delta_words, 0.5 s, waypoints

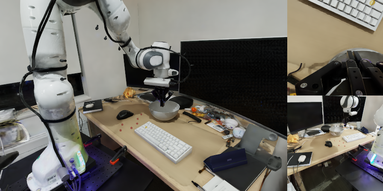R 98 345 793, 2 100 3, -87 0 49, 7. Camera 503, -1 34 94, 100 4 0

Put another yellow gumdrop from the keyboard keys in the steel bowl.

R right 33 down 92 away 103 tipnear 2 cw 1 tipleft 1 close 7
